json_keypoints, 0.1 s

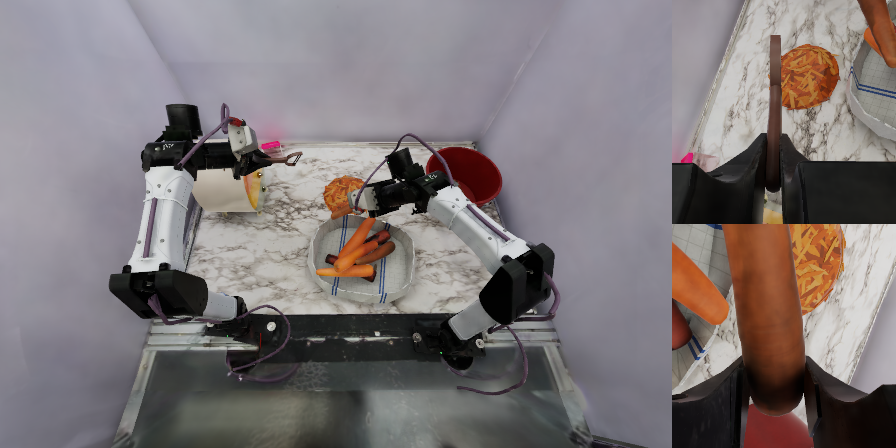R 360 -76 190, 33 51 -79, 79 31 53, 38. L 349 221 345, 45 -83 -33, -88 -34 -34, 10. Camera -110 16 853, 49 3 -87, 7 -100 0
{"right": {"points": [320.8, -137.8, 284.6, 337.4, -85.1, 174.1, 383.2, -67.0, 205.0]}, "left": {"points": [295.9, 320.7, 384.7, 336.4, 216.0, 339.7, 362.5, 226.0, 349.9]}}

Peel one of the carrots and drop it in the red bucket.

{"right": {"points": [393.0, -141.3, 300.7, 444.0, -58.2, 230.0, 454.3, -53.0, 246.4]}, "left": {"points": [322.9, 279.0, 390.1, 379.5, 185.7, 339.1, 394.1, 189.5, 352.2]}}
